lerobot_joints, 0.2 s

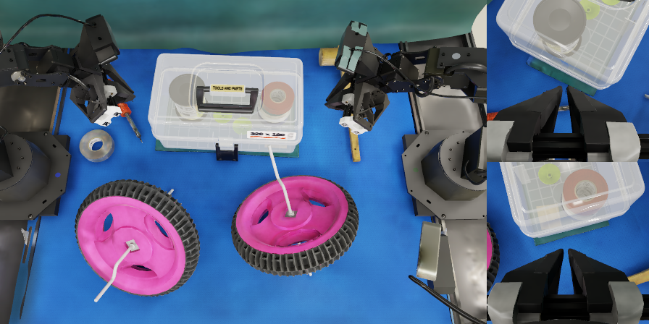R joints -18 -31 51 -1 33 1, 98 -186 171, 20 56 -80, 95 -31 2, 4. L joints 24 -34 52 2 33 -1, 119 204 169, 24 -54 -81, -91 -41 0, 4. Camera -266 -23 805, 35 1 -93, 0 -100 -1
{"right_j1.pos": -18.1, "right_j2.pos": -30.9, "right_j3.pos": 51.1, "right_j4.pos": -1.4, "right_j5.pos": 33.0, "right_j6.pos": 1.2, "right_grip.pos": 6, "left_j1.pos": 24.0, "left_j2.pos": -33.8, "left_j3.pos": 52.3, "left_j4.pos": 1.8, "left_j5.pos": 33.5, "left_j6.pos": -1.1, "left_grip.pos": 6}

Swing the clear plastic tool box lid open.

{"right_j1.pos": -18.8, "right_j2.pos": -29.7, "right_j3.pos": 49.2, "right_j4.pos": -0.7, "right_j5.pos": 34.5, "right_j6.pos": 1.1, "right_grip.pos": 6, "left_j1.pos": 24.7, "left_j2.pos": -32.7, "left_j3.pos": 50.2, "left_j4.pos": 1.4, "left_j5.pos": 35.3, "left_j6.pos": -0.5, "left_grip.pos": 5}
